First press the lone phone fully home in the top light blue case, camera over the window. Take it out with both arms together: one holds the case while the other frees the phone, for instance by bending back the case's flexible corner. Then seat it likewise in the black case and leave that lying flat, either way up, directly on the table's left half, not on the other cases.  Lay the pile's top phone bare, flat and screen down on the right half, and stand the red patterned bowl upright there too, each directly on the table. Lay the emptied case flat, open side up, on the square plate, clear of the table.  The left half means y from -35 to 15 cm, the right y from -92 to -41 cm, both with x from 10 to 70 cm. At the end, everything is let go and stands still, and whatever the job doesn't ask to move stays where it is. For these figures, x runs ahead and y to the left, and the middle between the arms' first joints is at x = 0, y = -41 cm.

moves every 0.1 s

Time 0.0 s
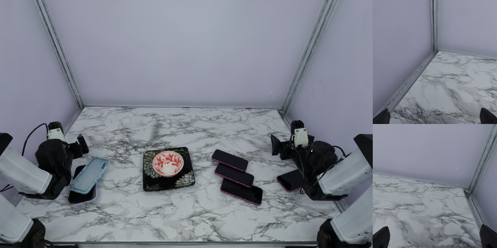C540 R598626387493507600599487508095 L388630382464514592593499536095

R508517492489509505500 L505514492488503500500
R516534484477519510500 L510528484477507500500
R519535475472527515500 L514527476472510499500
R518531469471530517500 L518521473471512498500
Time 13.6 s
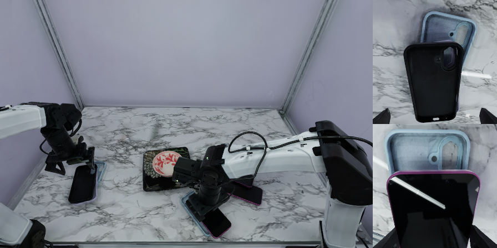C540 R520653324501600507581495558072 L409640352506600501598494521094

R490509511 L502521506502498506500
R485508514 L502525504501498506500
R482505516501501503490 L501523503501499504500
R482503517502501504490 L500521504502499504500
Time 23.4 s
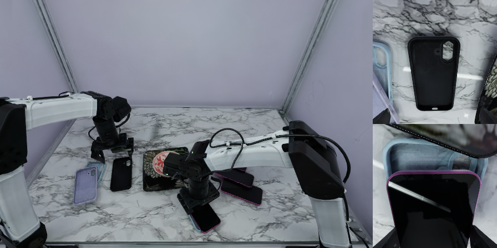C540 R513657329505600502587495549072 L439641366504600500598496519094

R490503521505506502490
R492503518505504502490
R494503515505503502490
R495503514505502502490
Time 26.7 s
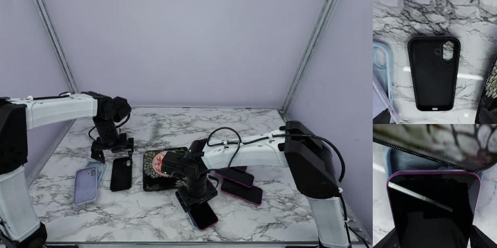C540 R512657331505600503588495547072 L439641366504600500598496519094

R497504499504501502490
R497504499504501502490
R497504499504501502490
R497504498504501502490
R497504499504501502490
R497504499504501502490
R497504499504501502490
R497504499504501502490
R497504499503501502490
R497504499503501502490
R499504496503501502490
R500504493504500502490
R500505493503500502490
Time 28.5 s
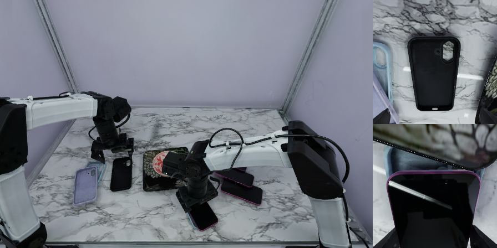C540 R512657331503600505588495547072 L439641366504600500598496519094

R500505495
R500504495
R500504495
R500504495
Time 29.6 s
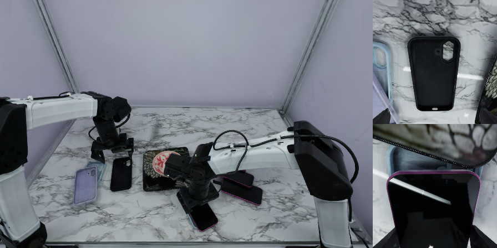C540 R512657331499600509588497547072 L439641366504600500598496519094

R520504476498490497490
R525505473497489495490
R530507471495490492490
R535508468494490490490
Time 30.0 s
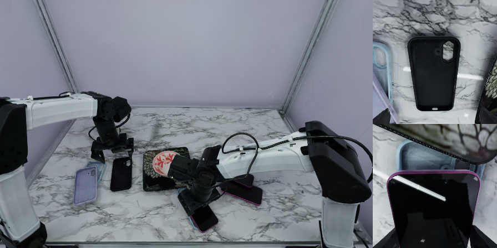C540 R512656330491599514585500553072 L439641366504600500598496519094

R536509469493492489490
R536510470492494487490
R534511472491495486490
R534512472490496485490
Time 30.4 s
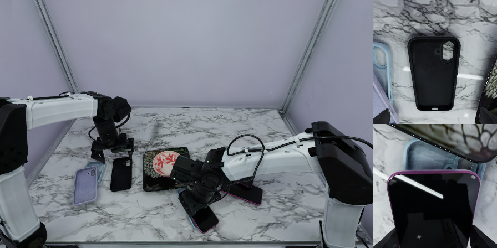C540 R512655329488598516584502555072 L439641366504600500598496519094

R537506472490496484490
R539500471490496483490
R536496474491496484490
R530489478492497487490
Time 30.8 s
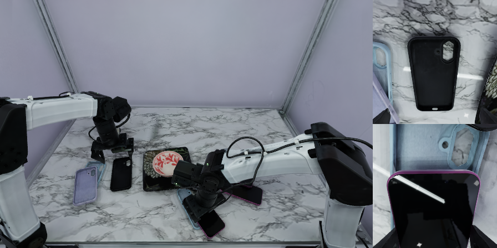C540 R516656326495599512582498556072 L439641366504600500598496519094

R518486486494498492490
R513485490495499495490
R511485491496499496490
R509485492496499497490
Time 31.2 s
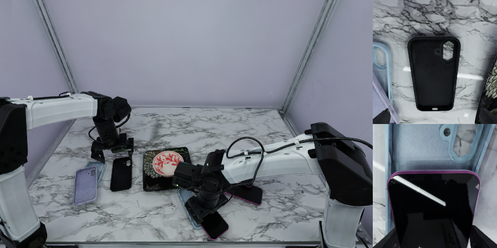C540 R518657324499600510582496557072 L439641366504600500598496519094

R509485492497499497490
R509485492497499497490
R508485493497499497490
R506486494498499498490
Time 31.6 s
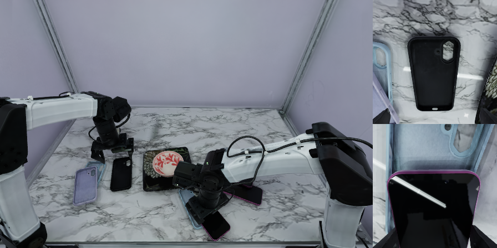C540 R519655323501600508582495557072 L439641366504600500598496519094

R505489496
R504494497
R503499498
R502502499
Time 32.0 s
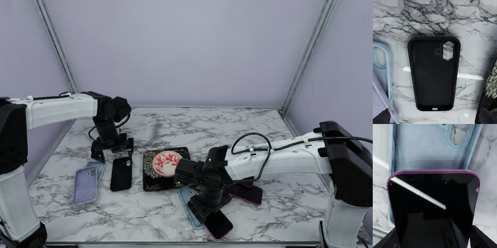C540 R521652322501600507581495558072 L439641366504600500598496519094

R500502500
R499502500
R499502500
R499502501
R499502501
R499502501
R499502501
R499502501
R499502501
R508495507500501499490 L509495492499496501500
R518489513499502498490 L517489484498492502500
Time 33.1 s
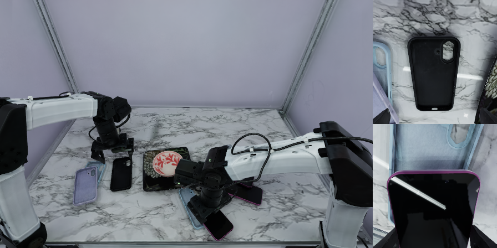C540 R521652322502600507581495558072 L440641365504600499598497521094

R532479528499505498490 L537479473499490503500
R545468541499508498490 L553469466501489503500
R554466552500511499490 L565469463503488503500
R557470554500512500490 L568474462503487502500
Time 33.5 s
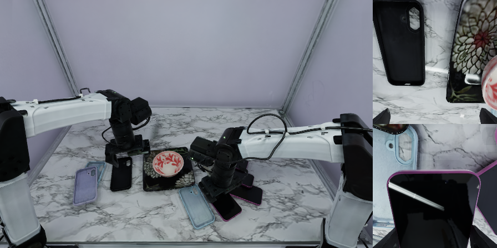C540 R529646334501600507586496551072 L455635357503600500597497523094

R553483549500511499490 L567486461502485503500
R548494545500510499490 L566496462501485504500
R537500531499508499490 L566505462501485505500
R529502521499506499490 L566509462502486505500
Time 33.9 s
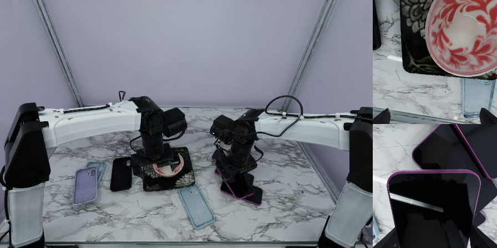C540 R544643350502600507593496538072 L479632345502600502596498529094

R517503509499503499490 L564517463503487504500
R510503502 L563522464503488504500
R505502498 L555528468503489504500
R505502498 L550530472503491503500
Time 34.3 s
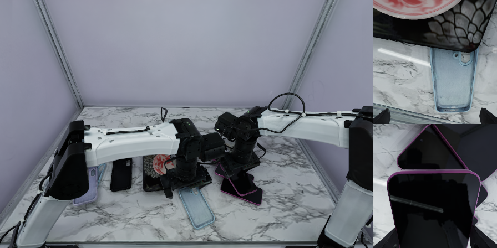C540 R547643353502600507594496535072 L504641331499600503594500535094

R505503498 L535524479503493503500
R505502498 L525516486503495502500
R504502497 L512505494503496501500
R503502497 L503498499502497501500
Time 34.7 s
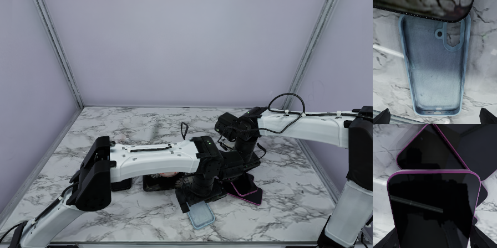C540 R548643352503600506593495535072 L513648326498600504592500538094

R502501497 L498496501502498502500
L497496501
L498497502
L497499501
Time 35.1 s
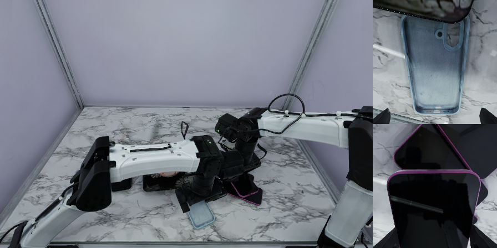C540 R548643352503600506593495535072 L513647326498600504592500539094

L497499501
hold
hold
hold
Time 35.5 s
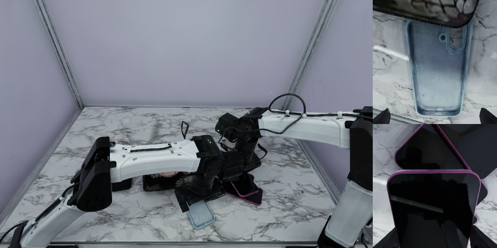C540 R548643352503600506593495535072 L512647327496600506592501540094

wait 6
L508509500501500496500
L516518500503499492500
L513525499503499493500
L508527498502500495500
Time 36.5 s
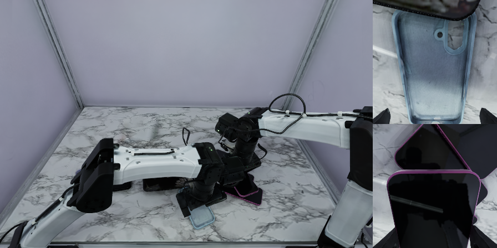C540 R548643352503600506593495535072 L514652326498600506592499540094

L504519499501500496500
L501515501501500497500
L500508501
L500503501
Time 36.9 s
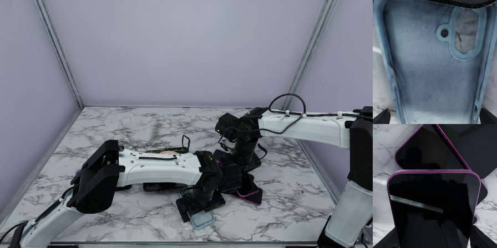C540 R548643352503600506593495535072 L514659325498600507592499539094

L501498502
L501497501
L499496501
L499495501
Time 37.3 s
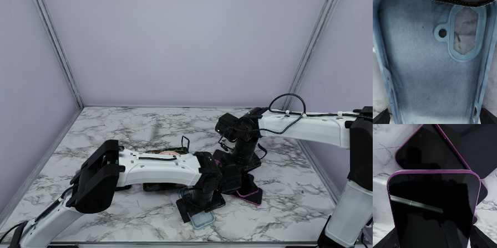C540 R548643352503600506593495535072 L514660325499600507592498539094

L499496501
L500496501
L500496501
L500496501
L500496501
L500496501
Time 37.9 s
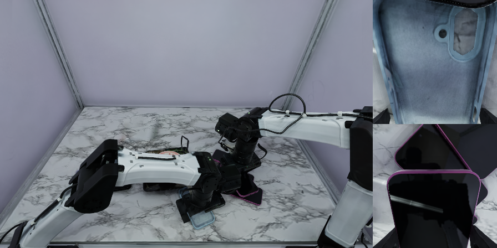C540 R548643352503600506593495535072 L514659325500600507592497539094

L500497500
L500498500
hold
hold
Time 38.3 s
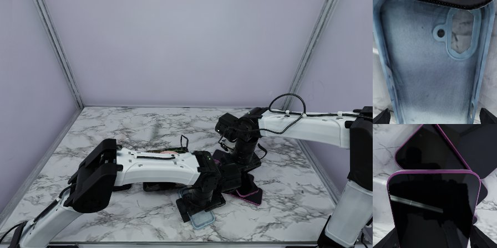C540 R548643352503600506593495535072 L514659325501600508592497539094

hold
L499500500500499501464
L499500500500499501464
L499500500500500501476
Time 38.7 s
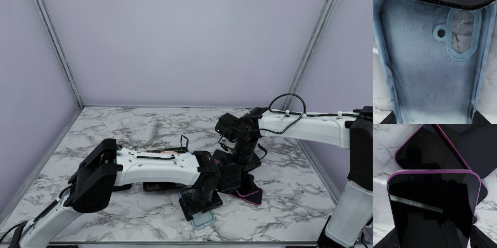C540 R548643352503600506593495535072 L514658325500600508592497540074

L500500500500500500485
L501500500500500500485
L501500500500500500485
L503500496500496500490
L505500491500491501490
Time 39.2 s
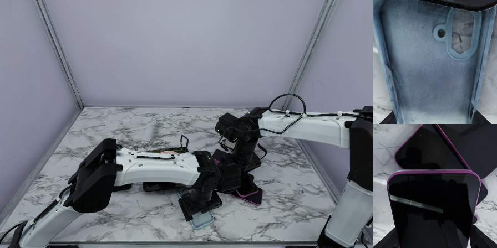C540 R548643352503600506593495535072 L513658325499600507591497542074

L509499487500489501490
L512501483500489501490
L512508482499491501490
L511514483499493502490
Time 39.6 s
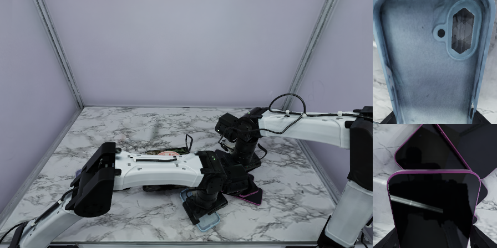C540 R548643352503600506593495535072 L517654322501600508587495549074

L507515488499495503490
L504516493499497503490
L499517496499498504490
L497517497499499504490
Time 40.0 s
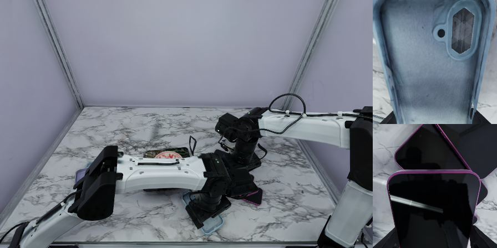C540 R548643352503600506593495535072 L519654320502600508585494553074

L498517497499500504521
L498516497499500504521
L499515498499501503519
L499510498
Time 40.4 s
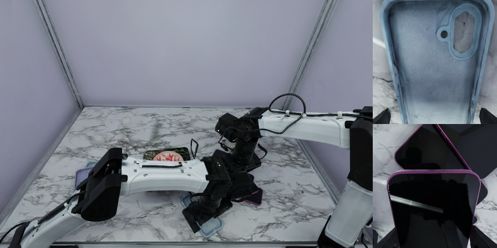C540 R548643352503600506593495535072 L518658319499600507585497553094

L501503498
L502499499
L502499499
L497490498497502501500
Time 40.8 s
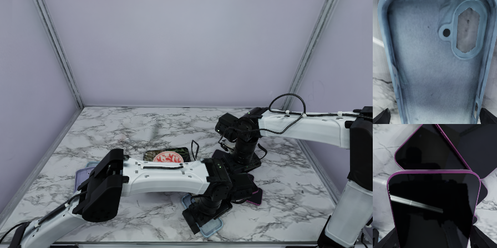C540 R548643352503600506593495535072 L518658319498600507585498553094

L492480496493504502500
L490469499492506501500
L489463502491507499500
L473461508493510498500
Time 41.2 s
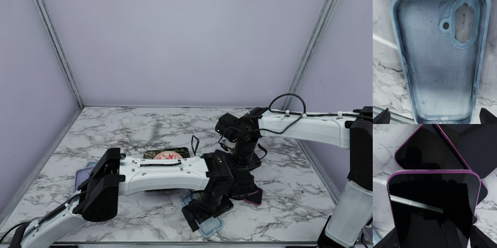C540 R548643352503600506593495535072 L518654318498600503587500549094

L460456516496511497500
L441450520498513496500
L437446522499514494500
R491499491 L434453521499515494500
